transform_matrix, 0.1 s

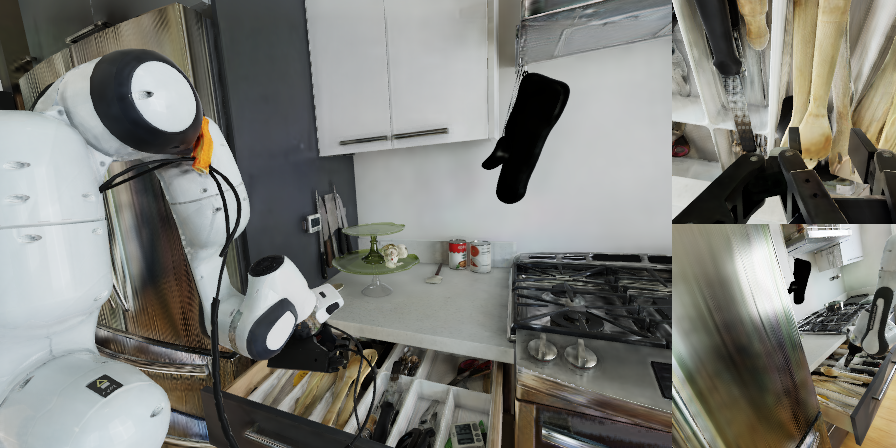R 488 -52 -3, 50 -8 -86, -5 99 -12, 36. Camera -137 -413 454, 87 46 -17, 45 -89 -9
matrix: -0.864 -0.047 0.501 0.488 -0.102 0.991 -0.083 -0.052 -0.492 -0.123 -0.862 -0.003; gripper: 0.036

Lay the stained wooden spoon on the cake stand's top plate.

matrix: -0.865 -0.047 0.500 0.493 -0.101 0.992 -0.081 -0.052 -0.492 -0.120 -0.862 -0.040
